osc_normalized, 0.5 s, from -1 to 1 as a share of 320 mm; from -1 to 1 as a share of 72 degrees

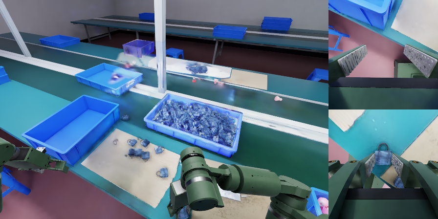R 339 -63 18, 0 0 -100, 35 -94 0, 40. L 454 441 104, 33 2 -94, 1 -100 -1, 85. Base. Camera 109 2 679, 79 1 -61, 1 -100 0

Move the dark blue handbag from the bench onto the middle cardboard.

[-0.002, -0.005, 0.123, -0.003, 0.002, -0.001, 0.16, 0.000, 0.000, 0.000, 0.000, 0.000, 0.000, -1.00, 0.000, 0.000, 0.000]
